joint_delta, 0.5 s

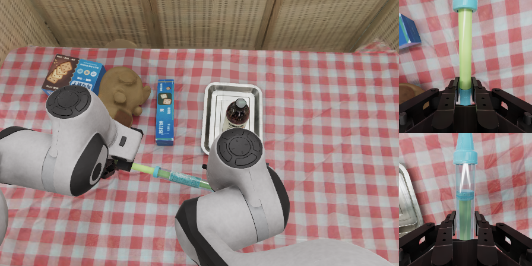R joints 8 0 18 -150 0 150 79, 392 -60 114, 1 0 -100, -99 15 0, 25. L joints -4 1 0 -149 0 149 49, 433 215 110, -2 0 -100, -99 15 2, 17. Camera 239 -14 866, 37 3 -93, 11 -99 1

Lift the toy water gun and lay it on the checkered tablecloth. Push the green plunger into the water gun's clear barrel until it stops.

R523540517547472485565475 L488490488483495518481483
